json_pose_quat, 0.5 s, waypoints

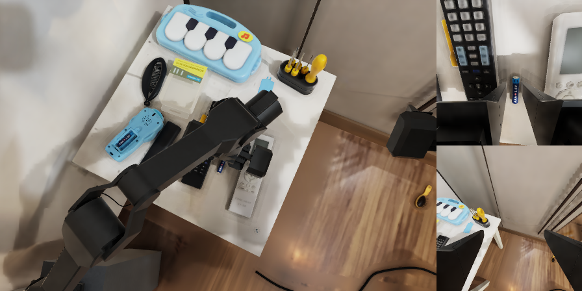R 352 -318 300, 78 -3 -62, -3 -100 1, 86. L 329 2 25, 2 6 -100, -29 -95 -6, 21. Camera 154 0 762, 26 2 -96, 8 -100 0
{"right": {"position": [0.352, -0.318, 0.300], "rotation": [0.009, 0.901, -0.012, 0.433], "gripper": 0.086}, "left": {"position": [0.329, 0.002, 0.025], "rotation": [0.031, -0.989, 0.147, -0.005], "gripper": 0.021}}

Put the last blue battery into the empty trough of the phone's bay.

{"right": {"rotation": [0.009, 0.901, -0.012, 0.434]}, "left": {"position": [0.329, 0.001, 0.013], "rotation": [0.032, -0.988, 0.149, -0.005]}}
